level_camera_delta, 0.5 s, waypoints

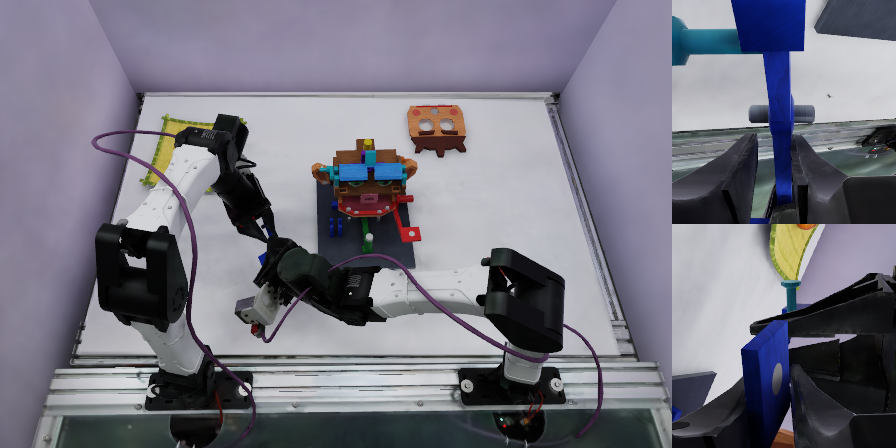R -110 799 397, -69 46 55, -42 -88 21, 15. L -126 815 437, 33 94 -1, 86 -30 41, 19. Camera 954, 1 87 49, 100 -1 0

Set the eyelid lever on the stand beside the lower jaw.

R500501500500500500485 L487458503502499500499
